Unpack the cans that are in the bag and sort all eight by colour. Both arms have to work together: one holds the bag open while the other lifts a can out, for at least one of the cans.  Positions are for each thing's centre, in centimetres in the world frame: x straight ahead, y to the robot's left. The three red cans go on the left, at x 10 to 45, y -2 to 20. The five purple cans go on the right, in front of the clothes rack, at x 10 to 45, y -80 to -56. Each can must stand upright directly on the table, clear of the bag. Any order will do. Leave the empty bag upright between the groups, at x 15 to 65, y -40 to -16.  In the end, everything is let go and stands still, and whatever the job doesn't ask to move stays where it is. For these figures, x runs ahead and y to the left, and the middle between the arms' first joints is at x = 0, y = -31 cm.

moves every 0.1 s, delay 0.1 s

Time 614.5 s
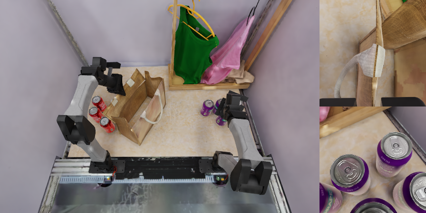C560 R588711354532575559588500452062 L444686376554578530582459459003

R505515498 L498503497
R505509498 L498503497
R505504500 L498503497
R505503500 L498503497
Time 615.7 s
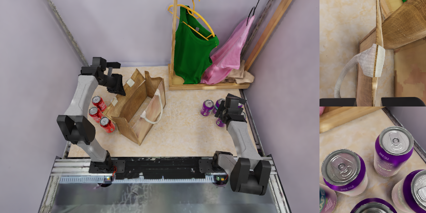C560 R589716354533573559588499452062 L444686376554578530582459459003

L498503497
L498503497
R500505499 L500501496500499505498
R500509499 L501499495502499509498
R499508499499500501514 L505496493506499516498
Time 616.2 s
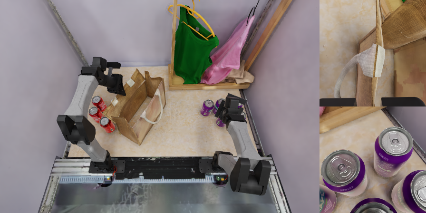C560 R589716354534573559588498452062 L445686375554578530581459459003

R499505500499500501512 L505493493510498523498
R499501502500500501511 L506488492515497532498
R498503498 L507484492519496537498
R496500488494500502500 L503481496515494528498
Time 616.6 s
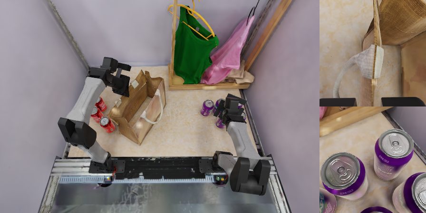C560 R590716355534571561588499452074 L450685373537586536586483452003

R494495481491500502500 L498477500510493516498
R492484477491501502500 L496475503506491506498
R491475475491501502500 L502473505505492501498
R485467470487493503500 L510473505506494499498
